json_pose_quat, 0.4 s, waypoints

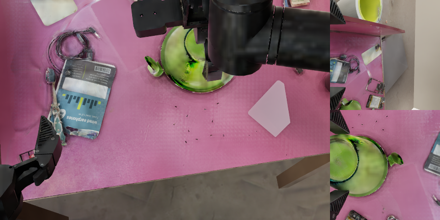R 501 -84 72, 0 -1 -100, 100 -1 0, 101. L 377 240 263, 81 -10 -57, -12 -99 2, 108. Camera 158 48 1026, 24 -4 -97, -17 -99 0
{"right": {"position": [0.501, -0.084, 0.072], "rotation": [0.001, 0.711, 0.703, -0.004], "gripper": 0.101}, "left": {"position": [0.377, 0.240, 0.263], "rotation": [0.034, 0.885, -0.048, 0.462], "gripper": 0.108}}

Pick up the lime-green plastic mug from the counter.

{"right": {"position": [0.502, -0.083, 0.111], "rotation": [0.002, 0.711, 0.703, -0.002], "gripper": 0.080}}
